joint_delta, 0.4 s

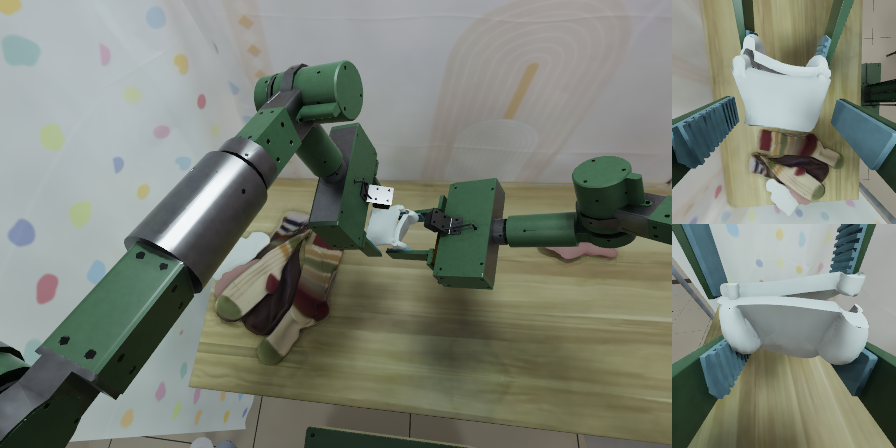R joints 39 88 -51 -87 52 -27 73, 492 10 215, 14 85 -50, 99 -17 -1, 60. L joints 132 -110 -97 -60 150 72 84, 495 50 247, -3 -34 -94, -100 7 0, 86. Camera 221 16 817, 42 15 -89, 11 -99 -12

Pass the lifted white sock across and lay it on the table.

R500500500500500500500497 L486505498523506530487500
